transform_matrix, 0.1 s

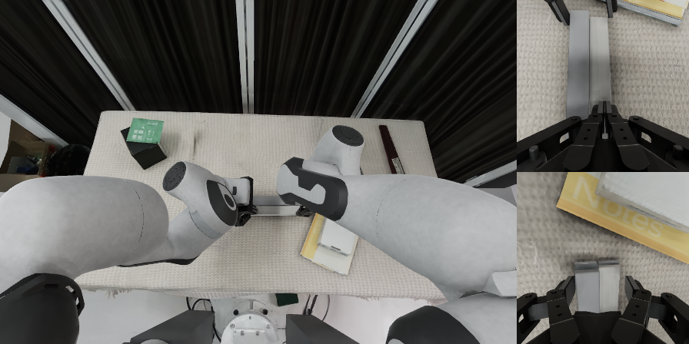R 456 -136 41, -20 16 -97, -98 -4 20, 58. L 428 8 37, 1 -50 -87, -100 -2 1, 1. Camera 234 -2 863, 36 0 -93, 4 -100 2
right matrix: 0.006 -0.980 -0.199 0.456 -0.986 -0.039 0.160 -0.136 -0.165 0.195 -0.967 0.041; gripper: 0.058
left matrix: 0.022 -1.000 0.007 0.428 -0.868 -0.022 -0.495 0.008 0.495 0.005 -0.869 0.037; gripper: 0.001

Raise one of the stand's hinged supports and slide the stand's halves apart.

right matrix: 0.002 -0.977 -0.213 0.441 -0.987 -0.037 0.159 -0.137 -0.163 0.209 -0.964 0.057
left matrix: 0.038 -0.999 0.012 0.431 -0.863 -0.039 -0.503 0.006 0.503 0.008 -0.864 0.026; gripper: 0.000
